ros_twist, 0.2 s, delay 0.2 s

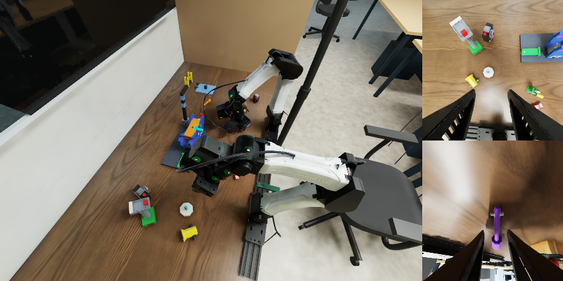R 164 -208 21, -20 -26 -95, 79 -61 0, 37. L 236 273 227, 51 5 -86, 0 -100 -6, 52. Camera 117 508 782, 19 -59 -79, -95 -31 0

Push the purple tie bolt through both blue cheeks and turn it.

right_twist: {linear: {x: 0.002, y: -0.001, z: -0.001}, angular: {x: 0.00, y: 0.00, z: 0.00}}
right_gripper: {position: 0.038}
left_twist: {linear: {x: 0.000, y: 0.000, z: 0.000}, angular: {x: 0.00, y: 0.00, z: 0.00}}
left_gripper: {position: 0.053}
